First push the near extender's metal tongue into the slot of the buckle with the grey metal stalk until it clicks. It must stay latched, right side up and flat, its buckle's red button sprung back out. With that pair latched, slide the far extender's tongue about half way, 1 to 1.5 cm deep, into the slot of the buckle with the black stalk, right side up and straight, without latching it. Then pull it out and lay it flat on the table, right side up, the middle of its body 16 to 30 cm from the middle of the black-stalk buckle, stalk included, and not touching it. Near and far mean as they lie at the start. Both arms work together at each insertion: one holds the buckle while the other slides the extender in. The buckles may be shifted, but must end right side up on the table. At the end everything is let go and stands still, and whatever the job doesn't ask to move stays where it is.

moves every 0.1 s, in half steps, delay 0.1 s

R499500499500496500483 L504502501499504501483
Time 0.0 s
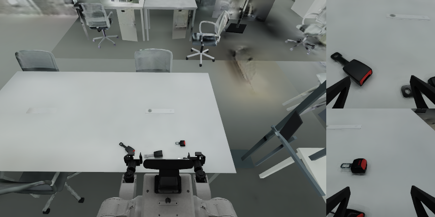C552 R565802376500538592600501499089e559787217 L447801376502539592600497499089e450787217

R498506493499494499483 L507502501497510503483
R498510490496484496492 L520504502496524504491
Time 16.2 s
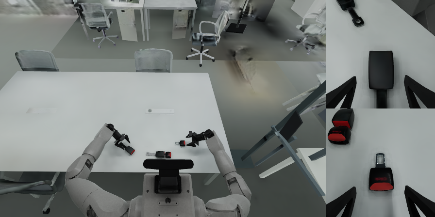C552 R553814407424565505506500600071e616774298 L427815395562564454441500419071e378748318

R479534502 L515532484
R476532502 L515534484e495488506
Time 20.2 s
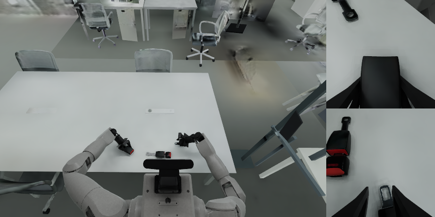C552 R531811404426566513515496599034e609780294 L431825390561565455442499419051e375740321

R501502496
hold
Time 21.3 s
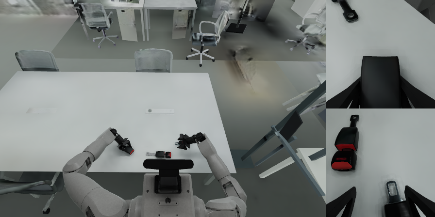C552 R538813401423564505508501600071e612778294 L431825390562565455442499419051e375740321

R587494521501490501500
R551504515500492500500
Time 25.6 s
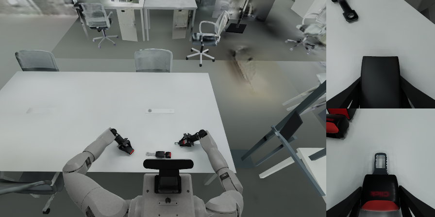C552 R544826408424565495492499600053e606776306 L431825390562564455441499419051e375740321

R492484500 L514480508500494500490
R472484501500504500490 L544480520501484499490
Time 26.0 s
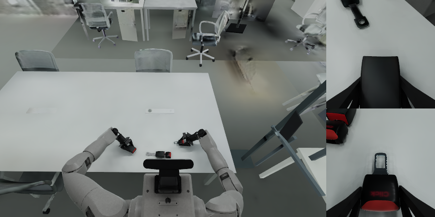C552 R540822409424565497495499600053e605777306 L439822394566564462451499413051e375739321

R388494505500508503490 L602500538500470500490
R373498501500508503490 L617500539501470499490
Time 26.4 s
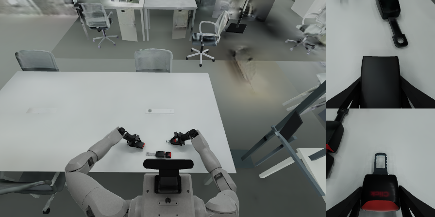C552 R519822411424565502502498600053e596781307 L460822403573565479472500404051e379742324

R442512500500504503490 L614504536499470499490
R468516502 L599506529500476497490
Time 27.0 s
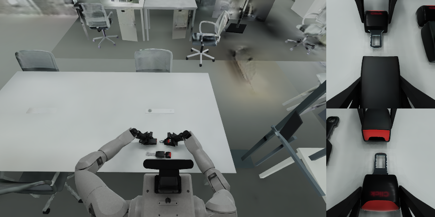C552 R509826411423564504504499600053e589783307 L483824411577564495494500400051e388750327

R486502498 L500518494
R493502499 L497510497
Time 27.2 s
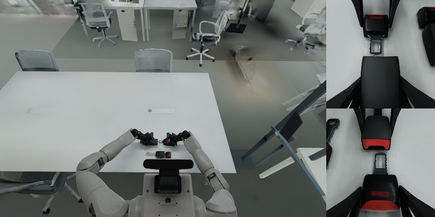C552 R508826411423564504504498600053e589783307 L483826410576565494493499400051e389751327

R496500499
hold
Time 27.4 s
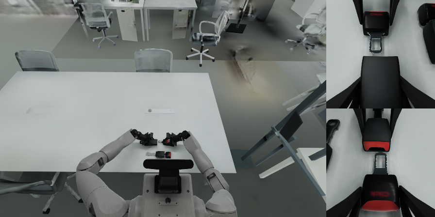C552 R508826411423564504503498600053e588783307 L483827410576565495494499400051e389751327

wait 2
R498504493
R497506486
R491504489
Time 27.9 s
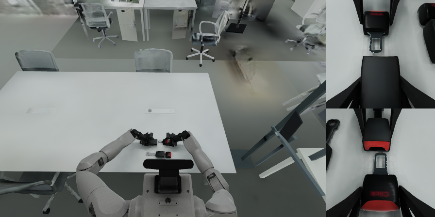C552 R508826411423564504504498600053e588783307 L483827410576565495494499400051e389751327

R484504493
R483504498
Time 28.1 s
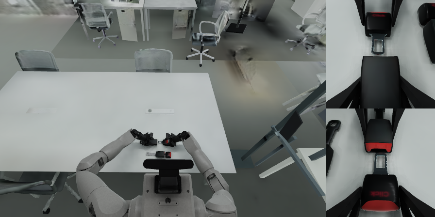C552 R507826410423564504504498600053e588784307 L483827410576565495494499400051e389751327

R479500499
R483502498
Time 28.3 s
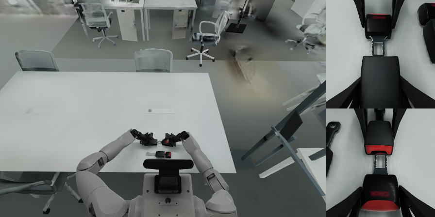C552 R505826409423564504504498600053e587784307 L483827410576565495494499400051e389751327

R484504499
R487506499
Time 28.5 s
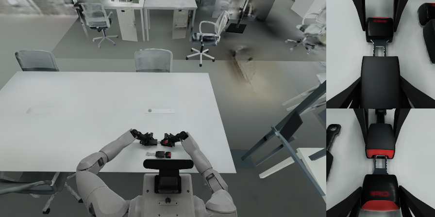C552 R503826409423564504503498600053e586784307 L483827410576565495494499400051e389751327

R487506499
R491504497
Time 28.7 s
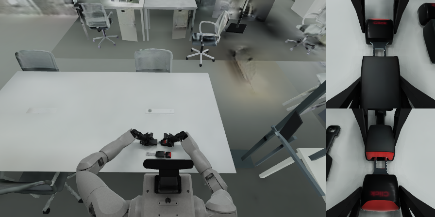C552 R502826409423564504503498600053e586784307 L483827410576565495494499400051e389751327

R496504499
R499504499
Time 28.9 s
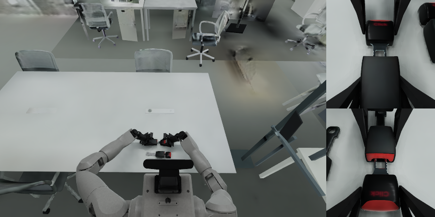C552 R502826409423564504504498600053e585784308 L482827410576565495494499400051e389751327

R499504499
R499504499
R499504499
R499504499
R499504499
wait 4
R504500501
R508500500
R517500499
R525500499
R535496497
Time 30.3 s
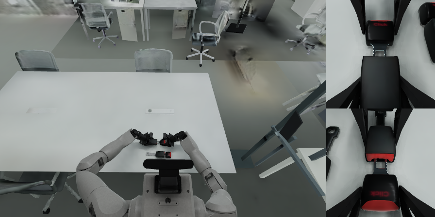C552 R502826410423564504503498600053e586784308 L482827410576565495494499400051e389751327

R542492496
R551486496
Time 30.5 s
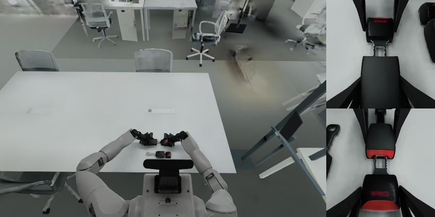C552 R504826409423564504504498600053e587784307 L482827410576565495494499400051e389751327

R552478497
R569484499
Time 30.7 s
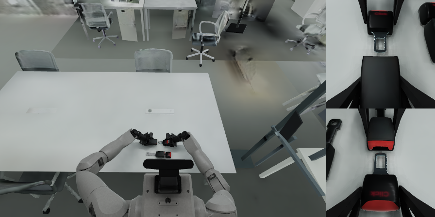C552 R510825409424565504504498600053e591783306 L482827410576565495494499400051e389751327

R585486500
R571498501
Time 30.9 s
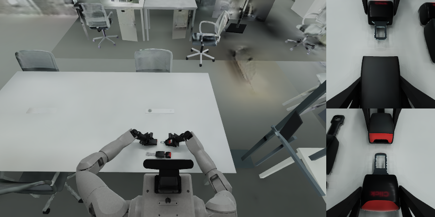C552 R517824409424565504504498600053e595782305 L482827410576565495494499400051e389751327

R549508497
R517506497
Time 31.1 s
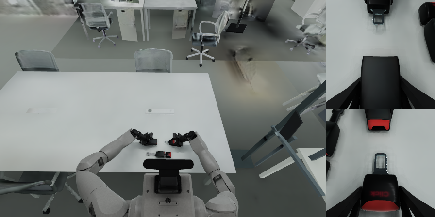C552 R524826410425566505505498600053e597782304 L482827410576565495494499400051e389751327

R500502494
R498498496
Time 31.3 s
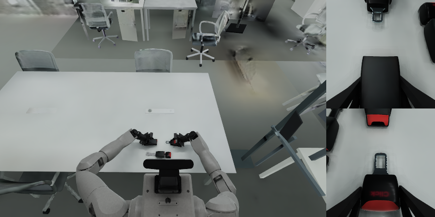C552 R524826410424565505505498600053e598782304 L482827410576565495494499400051e389751327

R500498497
R500498497
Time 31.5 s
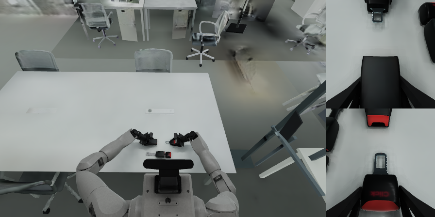C552 R524826410424565505504498600053e597782304 L482827410576565495494499400051e389751327

R500496497
R500496497
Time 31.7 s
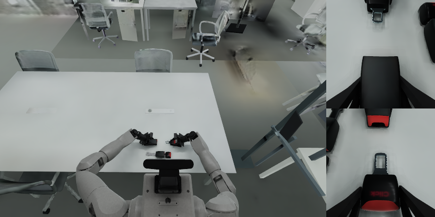C552 R524826410424565505504498600053e597782304 L482827410576565495494499400051e389751327

R500496497
R500498497
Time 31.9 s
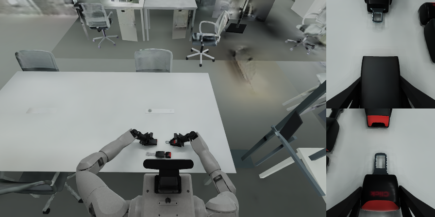C552 R524826409424565504504498600053e597782304 L482827410576565495494499400051e389751327

hold
hold
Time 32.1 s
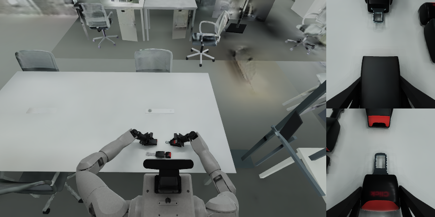C552 R524826409424565504504498600053e597782304 L482827410576565495494499400051e389751327

R501498499500500500520 L500498500500500500522
R501498499500500500520 L500498500500500500522
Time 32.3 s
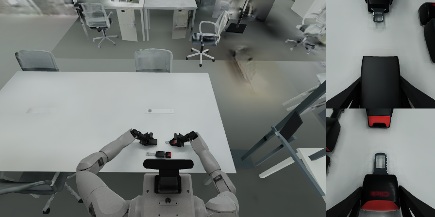C552 R524826409424565504504498600054e597782304 L482827410576565495494499400053e389751327

R501498499499500499516 L500498500500500500517
hold
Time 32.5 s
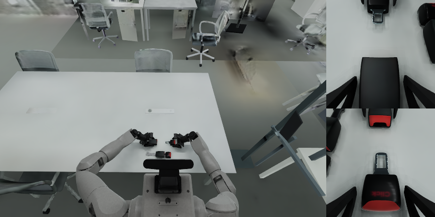C552 R524826409424565504504498600071e597782303 L483826410576565495494499400071e389751327

R503494503 L497496503
R504490504 L496492502
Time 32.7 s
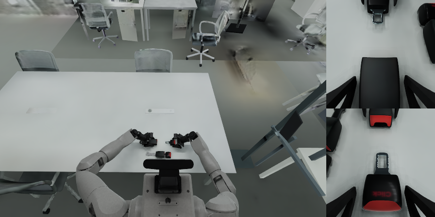C552 R524826409424565504503499600071e597782303 L483826410576565495494499400071e389751327

R514474502 L487476502
R524460503 L477460504
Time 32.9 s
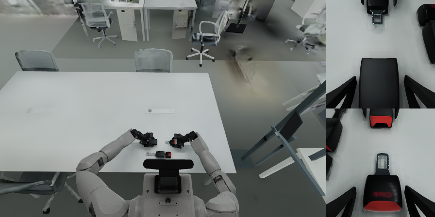C552 R524825408424565503503499600071e598782303 L483825409576564494493499400071e388750326

R541436503 L459434508
R554420504 L447416513
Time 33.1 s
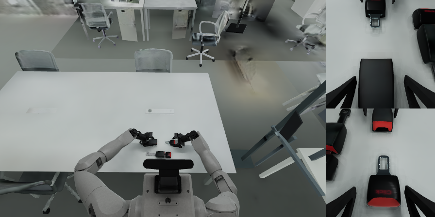C552 R526819408424564503503499600071e601780303 L480820409576564493493498400071e385748325

R545432504 L454428511
R534454505 L465450511
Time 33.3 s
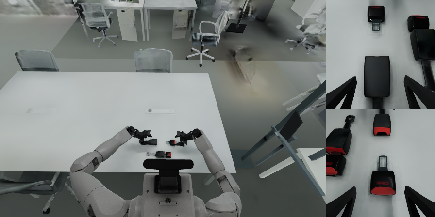C552 R530813408424564503503499600071e604779303 L476813410576564494493499400071e382745325

R514478502 L483480503
R503492500 L497496497
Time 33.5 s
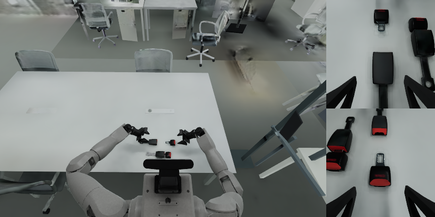C552 R534809409424565504504498600071e606778303 L472808412576565496495501400071e379742324

R499496501 L504504496
L501504496
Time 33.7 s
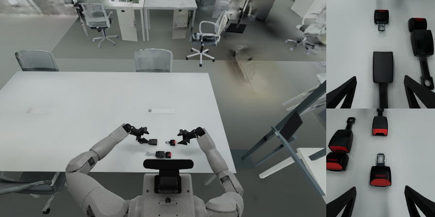C552 R534809409424565504504498600071e607778303 L472808412576565496495501400071e379742324

L501504496
L501504496
L500504497
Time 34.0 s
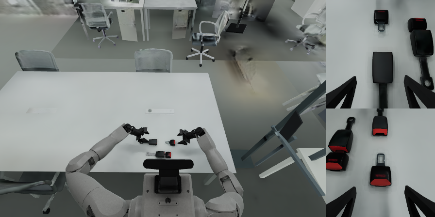C552 R534809409424565504504498600071e607778303 L472808412576565496494500400071e379742324

hold
hold
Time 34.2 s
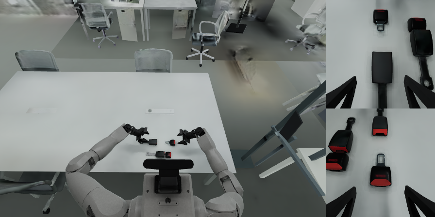C552 R534809408424565504504499600071e607778303 L472808412576565496494500400071e379742324

hold
hold
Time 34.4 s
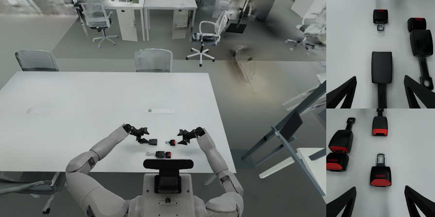C552 R534809408424565504504499600071e607778303 L472808412576565496494500400071e379742324

hold
hold
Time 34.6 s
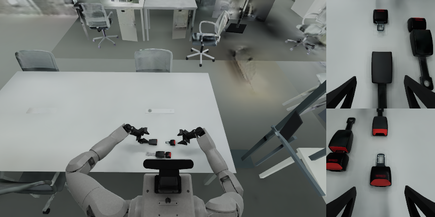C552 R534809408424565504504499600071e607778303 L472808412576565496494500400071e379742324

hold
hold
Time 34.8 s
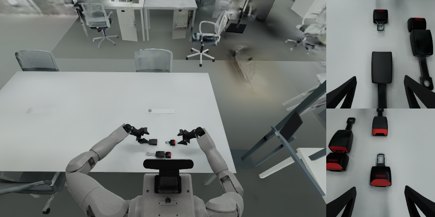C552 R534809408424565504504499600071e607778303 L472808412576565496494500400071e379742324

hold
hold
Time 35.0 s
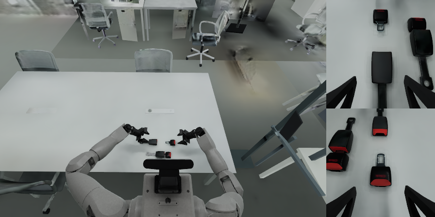C552 R534809408424565504504499600071e607778303 L472808412576565496494500400071e379742324

hold
hold
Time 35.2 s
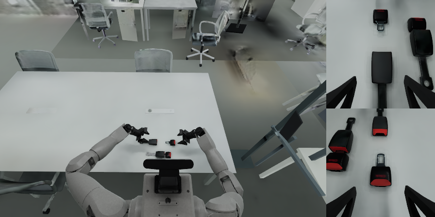C552 R534809408424565504504499600071e607778303 L472808412576565496494500400071e379742324

hold
hold
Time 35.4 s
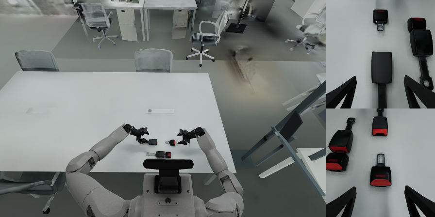C552 R534809408424565504504499600071e607778303 L472808412576565496494500400071e379742324

done
